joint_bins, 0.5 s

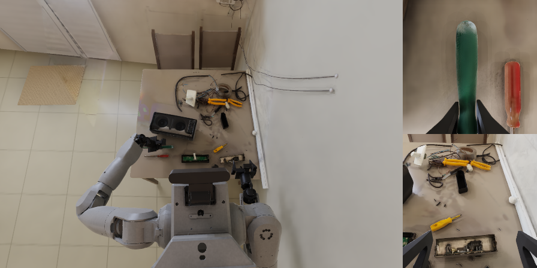R joints 57 -4 -6 146 -6 -23 0, 297 -247 247, 92 1 -40, 1 -100 0, 89. L joints 10 53 -35 -96 -6 15 64, 453 263 43, 0 -47 -88, -100 -1 0, 18. Camera 72 9 1413, 33 -2 -95, -2 -100 1

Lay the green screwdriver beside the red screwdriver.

128 128 128 128 128 128 128 252 128 125 126 135 126 123 125 0
